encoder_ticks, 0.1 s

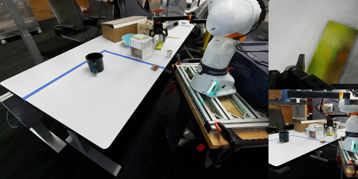R joints -57 44 -23 -92 19 105 1, 537 144 38, -46 -7 -88, -3 100 -6, 88. Camera -529 407 466, 75 -5 -66, -5 -100 1
1401,2543,1781,1001,2263,3238,2056,88

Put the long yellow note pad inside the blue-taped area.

1409,2536,1782,965,2266,3280,2050,88
